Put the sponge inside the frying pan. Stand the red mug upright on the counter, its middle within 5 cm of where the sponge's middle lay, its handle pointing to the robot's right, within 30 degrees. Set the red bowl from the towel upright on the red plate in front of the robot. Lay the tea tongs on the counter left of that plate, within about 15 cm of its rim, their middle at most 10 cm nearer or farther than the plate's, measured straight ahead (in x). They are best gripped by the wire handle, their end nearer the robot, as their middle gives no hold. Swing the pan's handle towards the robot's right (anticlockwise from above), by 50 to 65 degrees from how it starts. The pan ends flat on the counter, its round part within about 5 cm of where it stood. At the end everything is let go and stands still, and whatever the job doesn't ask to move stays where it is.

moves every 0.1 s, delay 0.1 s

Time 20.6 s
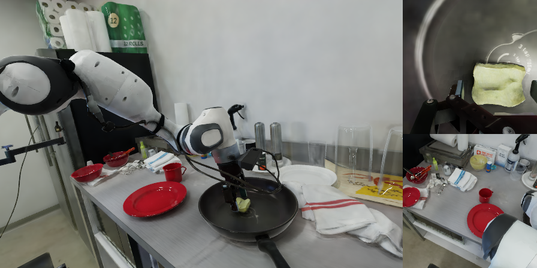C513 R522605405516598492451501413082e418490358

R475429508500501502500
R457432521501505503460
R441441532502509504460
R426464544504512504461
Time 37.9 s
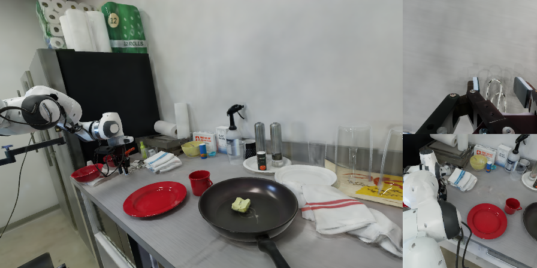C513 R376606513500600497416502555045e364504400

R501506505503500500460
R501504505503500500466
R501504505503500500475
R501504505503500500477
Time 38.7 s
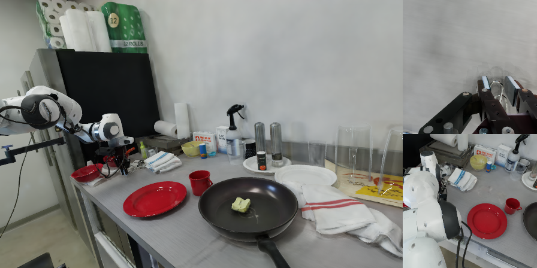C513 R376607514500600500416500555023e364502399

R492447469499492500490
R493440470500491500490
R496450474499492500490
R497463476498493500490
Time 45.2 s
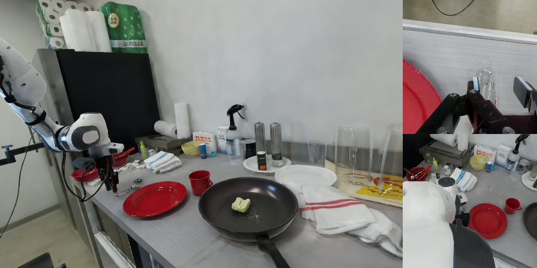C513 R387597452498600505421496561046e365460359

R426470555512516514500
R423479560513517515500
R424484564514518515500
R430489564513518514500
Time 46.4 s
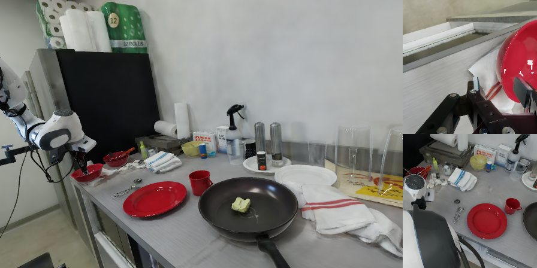C513 R340584487477588541453453575046e356464367

R494496511501502503500
R493497510500502503500
R493497509
R495498508
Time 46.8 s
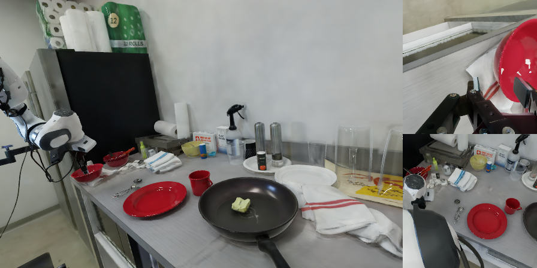C513 R339583489476588541455452575046e356464367

R498499505
R500500503
hold
hold
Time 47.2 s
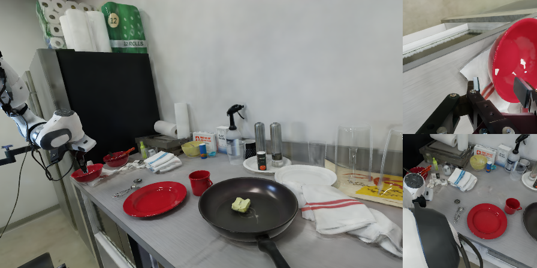C513 R338583491475587542457451576046e356465368

R500500498
R499500498
R499500497
R500500498
R500499498
R500499498
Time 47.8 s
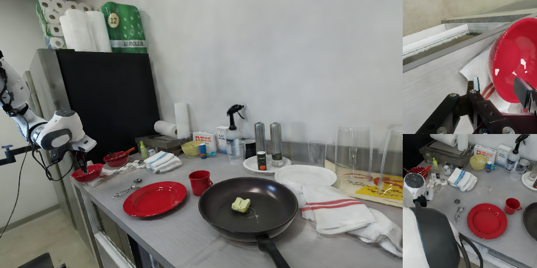C513 R338583491475587542457451576046e357465369

R501499499
R501499499
R501498499
R499503503501500498500
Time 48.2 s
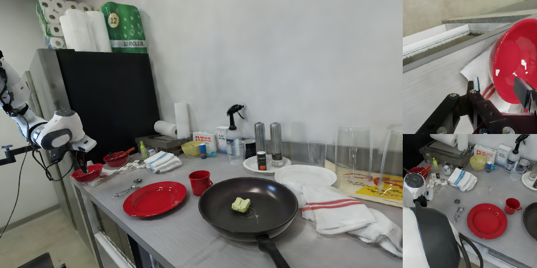C513 R338583491475588541456452576046e357465369

R496507506502500497500
R492520515503500496500
R487533524504501494500
R486541529504501495500
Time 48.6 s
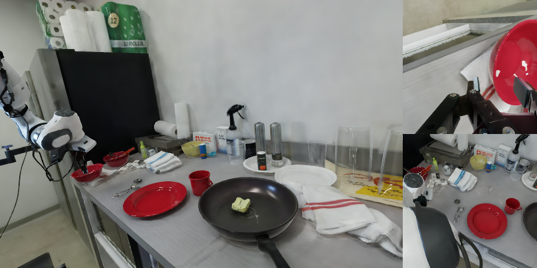C513 R337585491476588541455452575046e356466370

R487545530504501496500
R493537526503501497500
R497528522503501497500
R499516517503501497460
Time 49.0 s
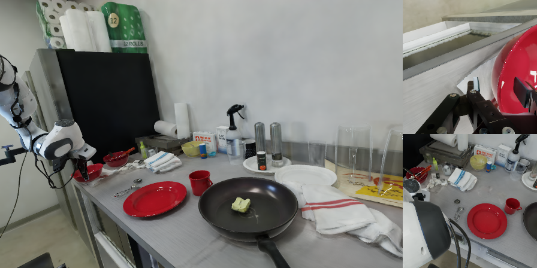C513 R334596496478588541454453575046e355473378

R500508514504501497460
R500504510504501497460
R500503508503501498466
R500503506503501498475
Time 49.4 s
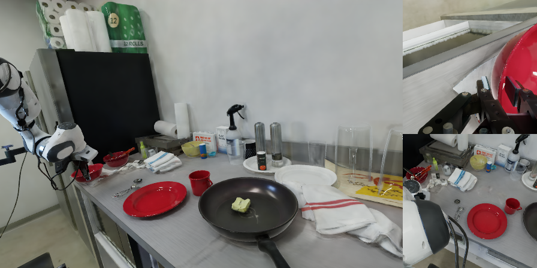C513 R333598499478588542454453575020e354475381

R501504505503501498485
R500504504502501498494
R501504503501501498494
R501500502501501499494
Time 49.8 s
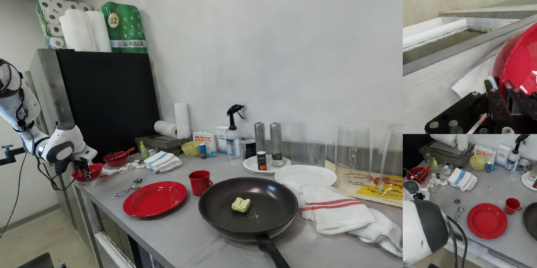C513 R333598500479587544453452574006e354476382

R501495501
R503484498
R505472497
R507465493
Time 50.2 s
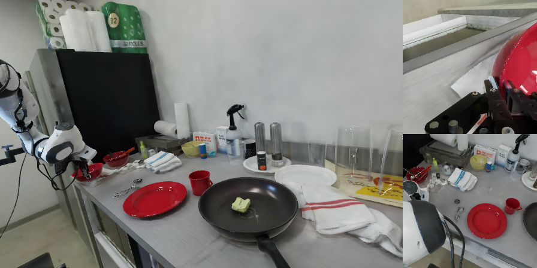C513 R333597501481587545453452574006e353476382

R507460489
R505464485
R505471481497499501494
R503480480497499501494
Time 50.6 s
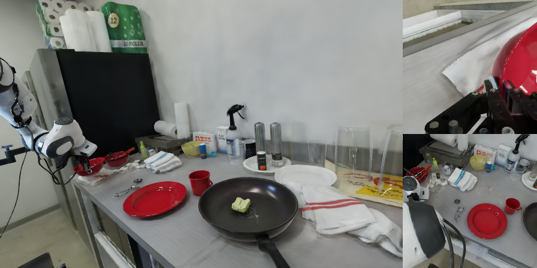C513 R336590502482586547454450573006e352473379

R501486481497499501494
R500490483497499501494
R499491484497498501494
R499490485497498501494
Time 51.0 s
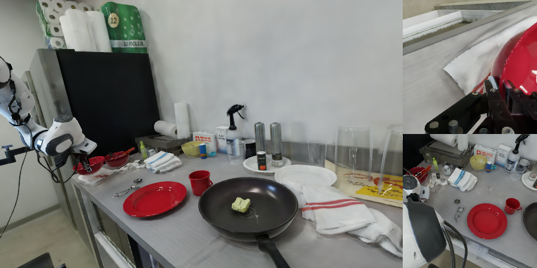C513 R336588501482586547454450574006e352472377

R499490485497498501494
R500489487
R501491491
R502494494
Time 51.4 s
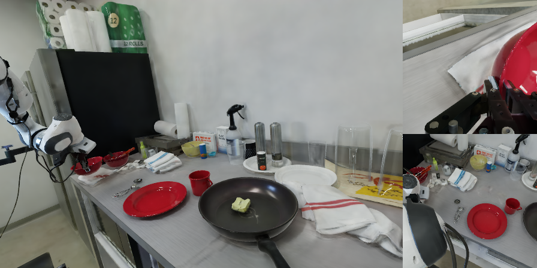C513 R336587499480587545453452574006e353470375

R502498498
R502502500
R501503502
R500503503
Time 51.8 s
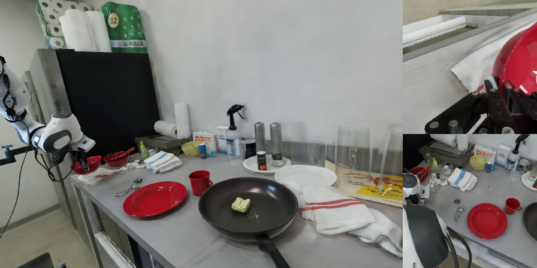C513 R336585497480588544453452574006e353468373

R498502504
R498502504
R498502504
R498502504
R498502504
R499501504
R500500505
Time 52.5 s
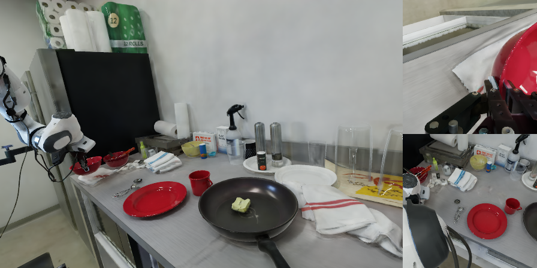C513 R336586496480588544453452574006e353469373

R500500505
R500499504
R500500502
hold
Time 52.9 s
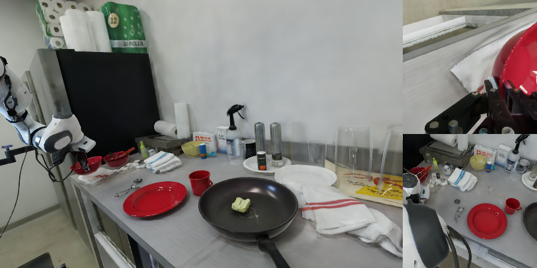C513 R336586497480588544453452574006e353469374

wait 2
R506499498
R512499496
R530499490
R545499484
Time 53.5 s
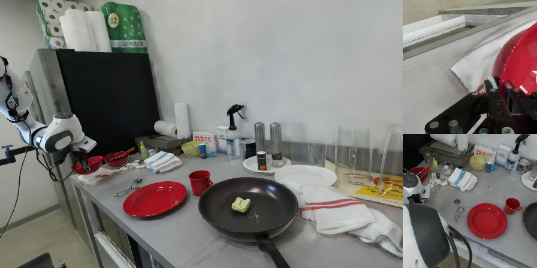C513 R338586498480587544454452575006e355469374

R563499474500500500494
R574498464
R578495454499499501494
R576493448499498502494
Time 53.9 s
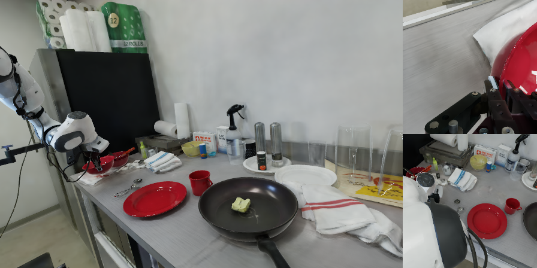C513 R357588495482587545455452575006e362468372

R571492443499497502494
R567491440499497502494
R563492437499497502494
R560492435499497503494
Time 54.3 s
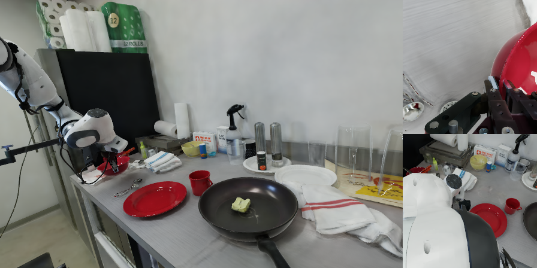C513 R383588483481588544456452576006e370464366

R558492432499497503494
R558492430500498503494
R556492429
R554492428
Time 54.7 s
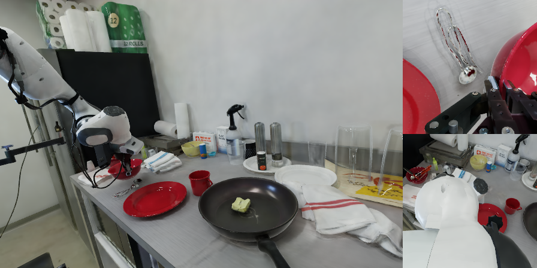C513 R405588466479588543456453576006e375461358

R552491429500498502494
R551491430501498503494
R550491431501498503494
R551492430500498502494
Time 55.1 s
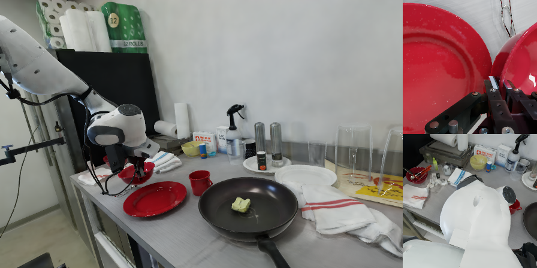C513 R425587447478588542457453577006e378459350

R547496434500497502494
R543499440500497502494
R532510453501497502494
R524520466501497502494
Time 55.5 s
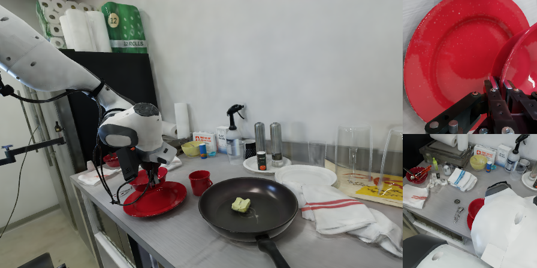C513 R443588428478588542458453577006e382459346

R513528481501497502494
R506532492501497502494
R502526500502498502494
R501519503
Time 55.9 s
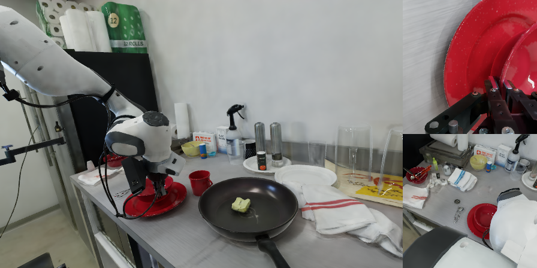C513 R448596420476588540457453577006e387461347

R502509504
R502504503
R500504501
R500504501
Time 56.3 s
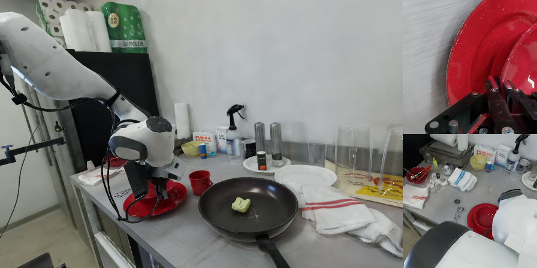C513 R448598421475588540457453577006e389462349

R500504501
R500504501
R500504500
R500504500
R500503499
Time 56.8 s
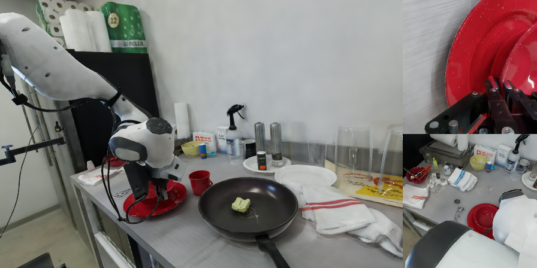C513 R448598421475587542457451576006e389462349

R499503499
R499503499
R499503499
R499503499
R499503499
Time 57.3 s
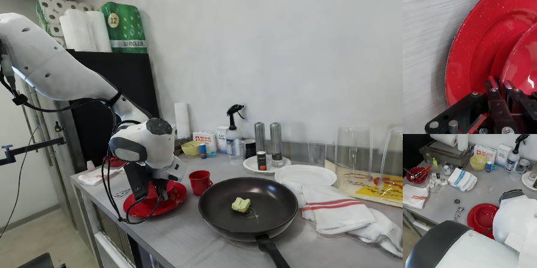C513 R448598421475587543457451576006e389463349

R499503499
R499503499
R499502499499500500532
R500502498499500500532
R501497496499500500530
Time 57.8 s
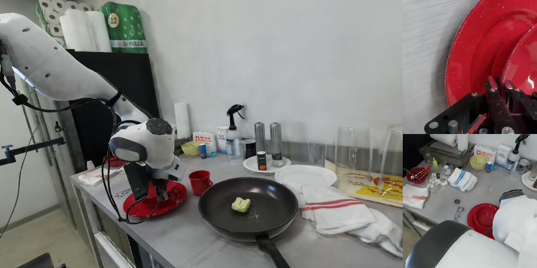C513 R448599421475587542457451576012e389463349

R503489495500499499521
R507471490500499499512
R510456485
R509437480500499499540
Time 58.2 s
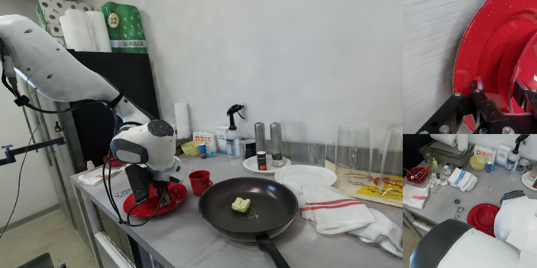C513 R450599419475588542457452576038e389463349

R507423478500500500540
R501422482500500501540
R495427486500501501535
R492444489499501502526
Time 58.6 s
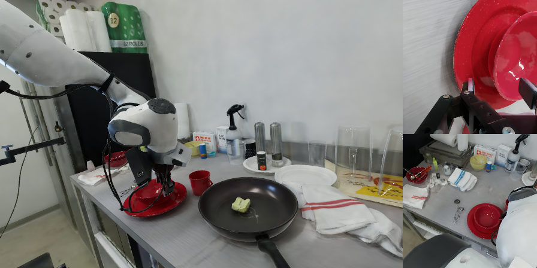C513 R455585416476588542455452575058e384459343

R491459491498501502517
R491475491498500502509
R492484491497500502500
R493489491497500502500
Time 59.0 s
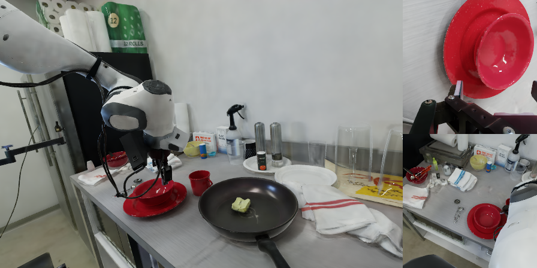C513 R454573415477587544455450575084e379456337

R494490491497500502500
R494489491
R494489491
R496489493
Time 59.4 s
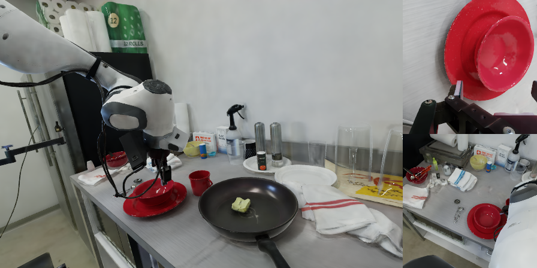C513 R454573414476587542456451575084e379456337

R497490496
R497494498
R497498500
R497502501
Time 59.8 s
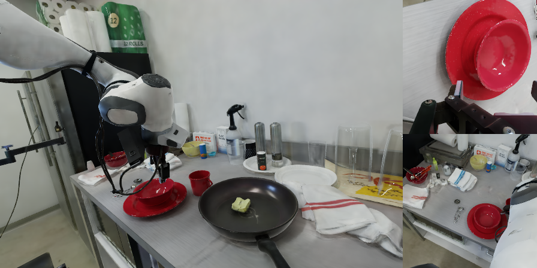C513 R453570413475587542456452576084e377455335

R498504501
R499504500
R500503499
R501503499
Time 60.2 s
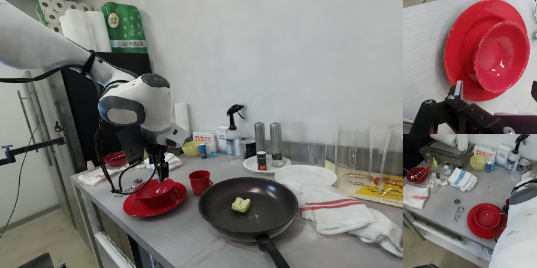C513 R452570413475587541456451576084e377455335

R501502500
R501501500
R502501501
R502501501
R502501501
R502501501
R502501501
R502501501
R502501501
hold
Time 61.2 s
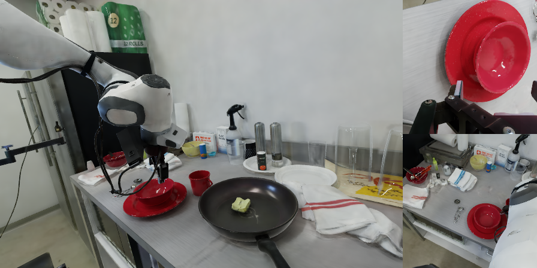C513 R452570413475587541456452576084e377455335

hold
hold
hold
hold
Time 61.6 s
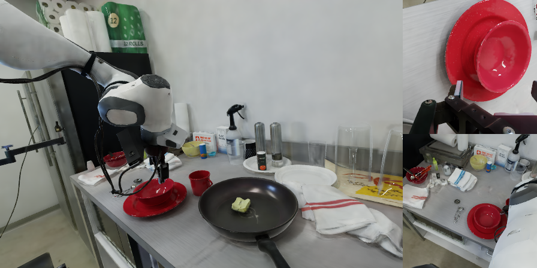C513 R453570413475588541456452576084e377455335

hold
hold
hold
hold
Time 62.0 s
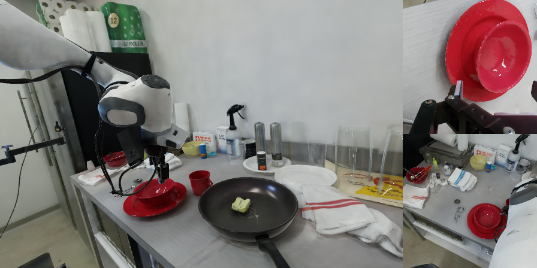C513 R453570413475588541456452576084e377455335

hold
hold
hold
hold
